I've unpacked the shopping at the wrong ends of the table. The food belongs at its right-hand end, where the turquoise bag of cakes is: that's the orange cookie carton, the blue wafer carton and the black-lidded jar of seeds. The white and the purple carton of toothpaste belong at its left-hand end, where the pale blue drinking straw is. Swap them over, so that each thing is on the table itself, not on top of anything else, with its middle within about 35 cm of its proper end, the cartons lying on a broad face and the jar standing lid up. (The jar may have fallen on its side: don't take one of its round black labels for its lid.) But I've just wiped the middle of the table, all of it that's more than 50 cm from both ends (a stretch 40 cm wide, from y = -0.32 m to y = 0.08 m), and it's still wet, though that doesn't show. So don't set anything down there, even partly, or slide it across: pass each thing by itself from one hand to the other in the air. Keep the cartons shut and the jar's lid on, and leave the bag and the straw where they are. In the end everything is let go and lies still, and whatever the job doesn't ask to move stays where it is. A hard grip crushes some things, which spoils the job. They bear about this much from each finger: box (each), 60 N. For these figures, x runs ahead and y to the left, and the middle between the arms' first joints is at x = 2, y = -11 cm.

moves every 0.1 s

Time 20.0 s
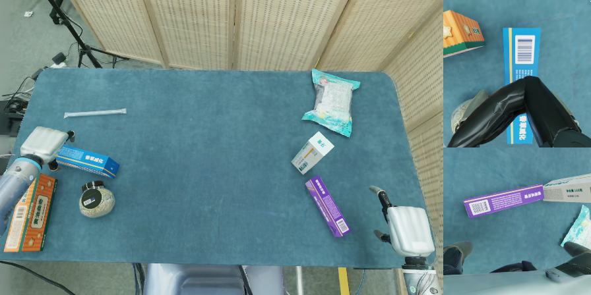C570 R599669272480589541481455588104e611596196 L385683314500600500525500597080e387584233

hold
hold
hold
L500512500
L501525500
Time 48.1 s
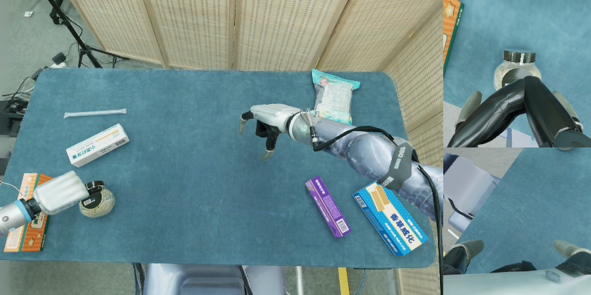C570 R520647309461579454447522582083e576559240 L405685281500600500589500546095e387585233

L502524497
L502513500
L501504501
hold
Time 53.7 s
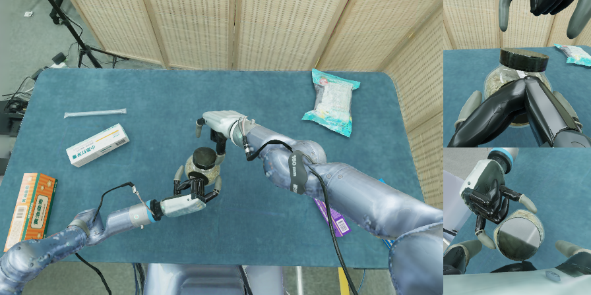C570 R492655308461579454448522582088e552559248 L487674296530536588595489472094e413626241

L500495501
L500495501
L500494501
L500496501
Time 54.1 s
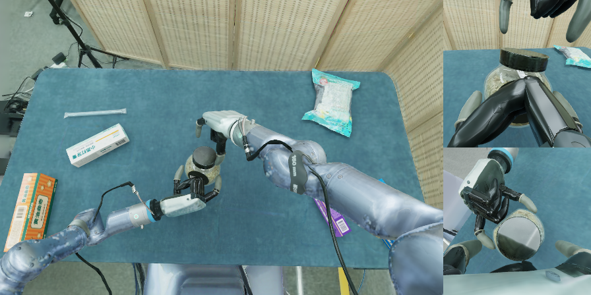C570 R492655308461579454448522582088e552559248 L487673296530535588595488472094e413626241

L500498500
hold
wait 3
R498509495
R496518490
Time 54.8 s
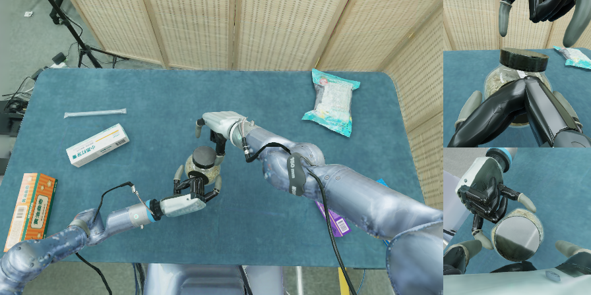C570 R492657308460579454448522583088e552559249 L487673296531535589595488472094e413626241

R496521488
R496516492
R498508497500500501460
R499503498500500501460
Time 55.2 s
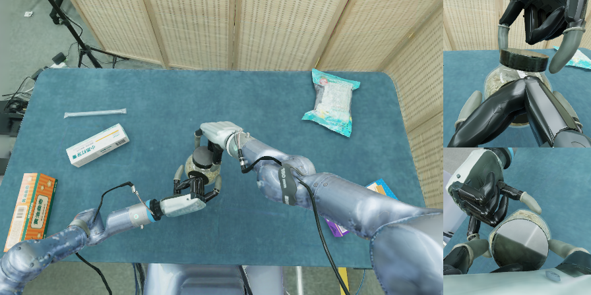C570 R490662305460579453448522582070e550562250 L487673296531535589595488472094e413626241

R501501500500500500460
R501501500500500500460
R501501500500500500460
R501501499500500500460
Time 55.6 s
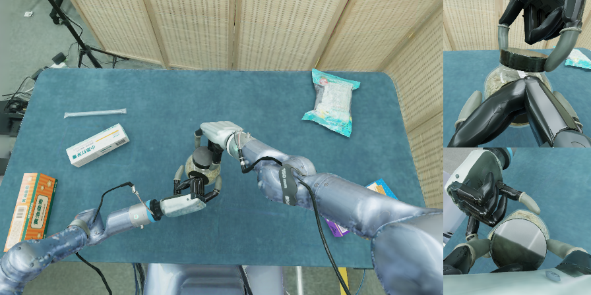C570 R490662305459579454448521582063e551562250 L487673296531535589595488472094e413626241

hold
hold
hold
hold
L500500501500500500514
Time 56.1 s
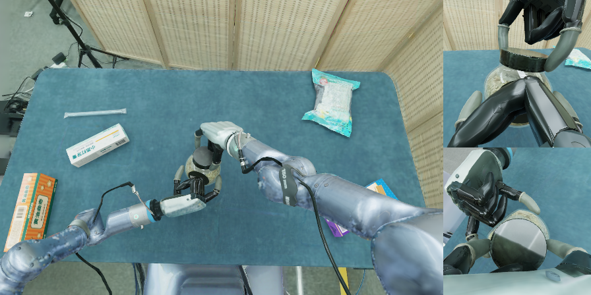C570 R490662305459579454448521583063e551562250 L487673296531535589595488472094e413626241

L500500501500500500512
L500499501500500500510
hold
hold
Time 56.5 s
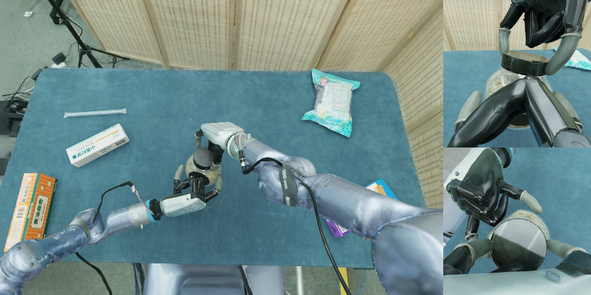C570 R491662304460579454448522582063e551562250 L487672296531535589595488471096e412626241

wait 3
L497498491
L494495483
R499499501 L490492475498500499500
R499499502 L488491471497499498500
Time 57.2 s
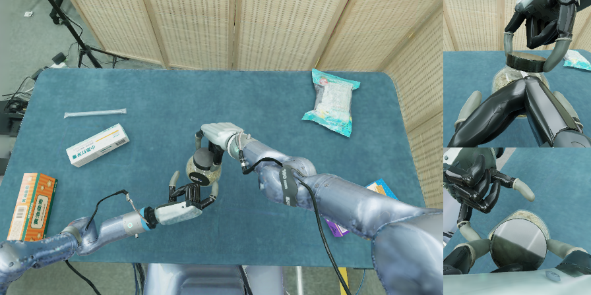C570 R491663304460579453448522582063e551562250 L484669290530534589595487473096e407622240

R511500504501503499490 L485492481491496492500
R524502506502506498490 L483494492486494487500
R543505510504510497490 L478492500482490483500
R554506514505513496490 L476491502479489480500
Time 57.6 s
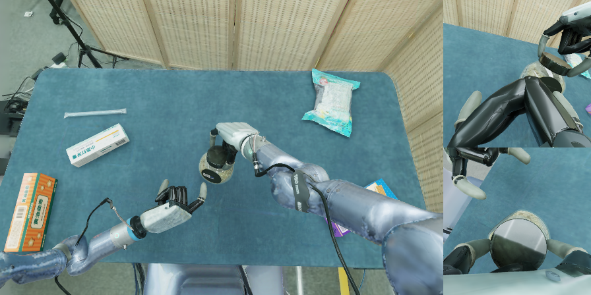C570 R503664307458582460457521588063e554560249 L476666288529548583593464489096e401622236

R562508515505514496490 L475491503479488479500
R562507515505514496490 L475491503480488480500
R563508515505515496490 L475491503479488480500
R563508515505515495490 L474491504479488480500
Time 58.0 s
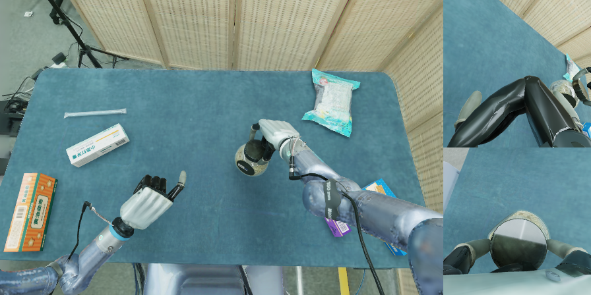C570 R525667312457586473474517595063e559560248 L467663289531562572580442516096e395621231

R563508514505515495490 L475491504479488480500
R564507514506515496490 L475491504479488480500
R564508513505515496490 L478492503482489483500
R564509513505515495490e508512503 L481493503484491485500
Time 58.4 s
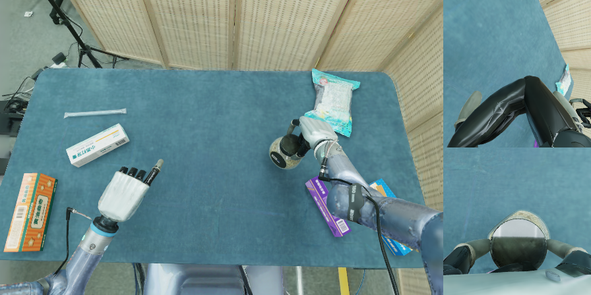C570 R554671318459591490498510599063e566564248 L456660291540572556554432549096e389616226

R563509513505514495490e506515504 L487495501488494489500
R562510512505514495490 L490496501492495493500
R559510512505513495490 L496498499496498496500
R555511511504512496490
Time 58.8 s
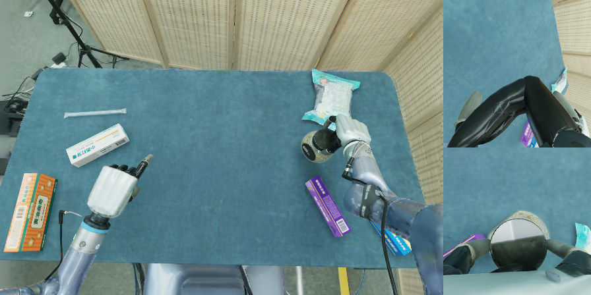C570 R578674323464593504518503598063e568572250 L452659292543574552545433559096e386613225

R538521507502509497490
R525531504501506498490 L502500499
R509533499 L502500499
R503527499
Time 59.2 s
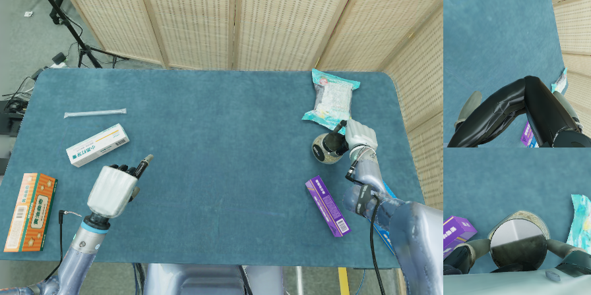C570 R587685325467594507525501597063e570582252 L452658292543574552545433559096e386613225

R500518500
R500513500
R501506501
hold
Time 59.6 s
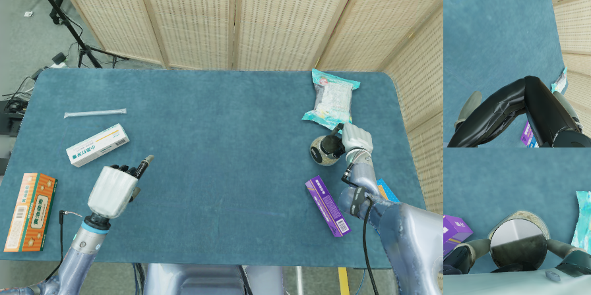C570 R587689325467594508525501597063e570587253 L453659292544574551545433559096e386613225

hold
hold
hold
R499500500501500500537
R499500500500500500537
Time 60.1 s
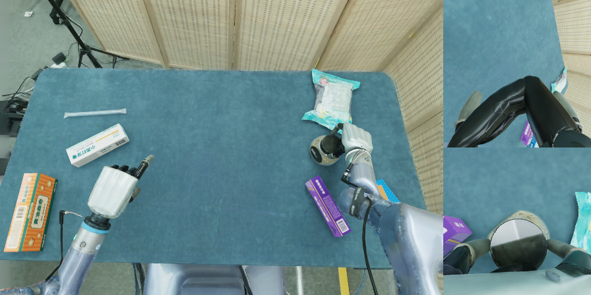C570 R587689325467594509525500597075e570587253 L453659292544574551545433559096e386613225

R500501499500500500524
R500501499500500500505
hold
R499501499
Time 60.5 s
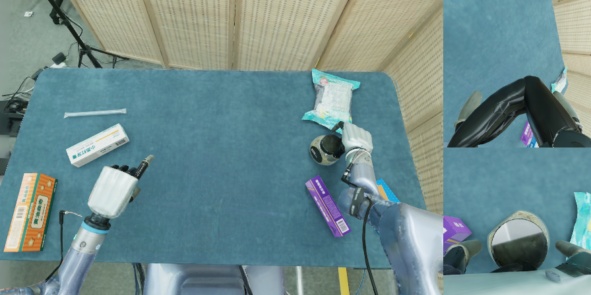C570 R587689325467594509525500597088e570587252 L453659292544574551545433559096e386613225

hold
R502492499
R505483499
R507474497501502500500
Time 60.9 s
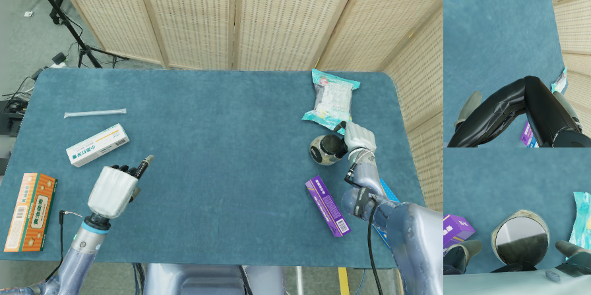C570 R588685324467594508525500597088e570583252 L453659292544574551545433559096e386613225

R507472493500503500500
R504483480501511501500
R500494467503519502500
R495504452503525503494
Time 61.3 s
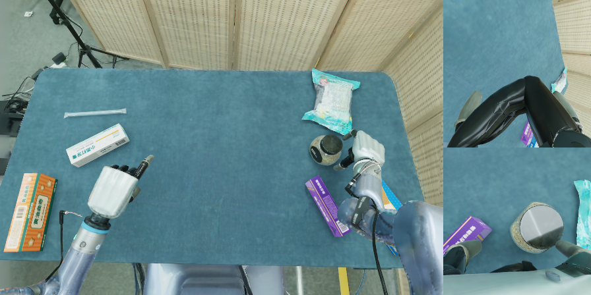C570 R589681313467593517544499590088e566577252 L453659292544574551545433559096e386613225

R495506447503529503494
R494507445503530503490
R494507444503530503491
R495508447502527503489e491517504
